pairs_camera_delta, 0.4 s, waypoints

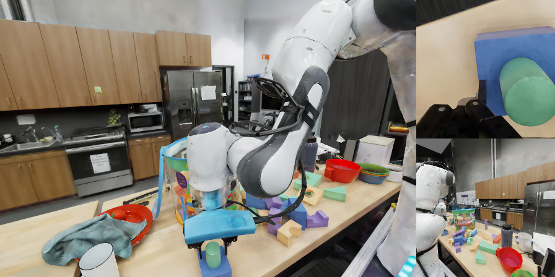R 13 303 446, 6 96 26, -99 9 -10, 63. Camera 469, -6 -96 -27

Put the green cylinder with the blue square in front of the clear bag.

position x=+0 y=-30 z=-8 rotation rx=+0.1 ry=-0.1 rz=-0.1 grip=+26
